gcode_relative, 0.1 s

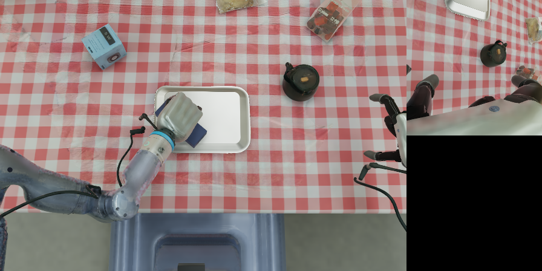R 324 -359 205, 38 44 -82, 90 3 43, 99, tips 1 73 139, -8 161 142, -16 91 88, -32 91 75, -50 89 66. L 372 39 38, 0 0 -100, 76 -65 0, 43, tips 10 91 118, 28 128 141, 27 87 81, 43 82 71, 59 85 60. Camera 156 -7 862, 22 -1 -98, 0 -100 2

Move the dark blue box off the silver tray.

T2 G91 G1 X-0.5 Y0.1 Z2.6 A0.1 B0.2 C0.0 S0.0
